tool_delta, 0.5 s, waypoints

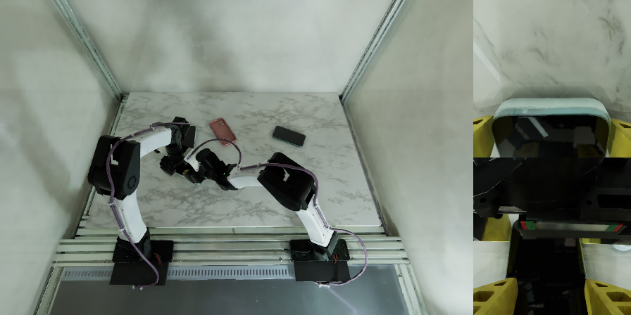R -181 811 423, -71 56 43, 51 -2 86, 48. L -241 837 450, -11 99 4, 52 2 86, 76. Camera 851, 1 87 50, 100 -1 0

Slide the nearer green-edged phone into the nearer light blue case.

R457496502502486501499 L489487517507494500489
